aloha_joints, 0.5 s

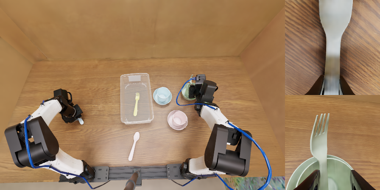R joints -15 97 50 11 -4 -13, 452 -353 110, 80 -13 -59, -5 -99 15, 35. L joints 21 107 65 -46 -1 -18, 305 363 13, 1 1 -100, 61 -79 0, 16. Camera 67 -33 814, 43 0 -90, -3 -100 -1
[0.372, 1.868, 1.131, -0.797, -0.017, -0.307, 0.18, -0.254, 1.690, 0.879, 0.186, -0.078, -0.231, 0.37]

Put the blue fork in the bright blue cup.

[0.327, 1.649, 1.114, -0.916, 0.044, -0.253, 0.00, -0.208, 1.183, 0.750, -0.220, -0.218, -0.215, 0.38]
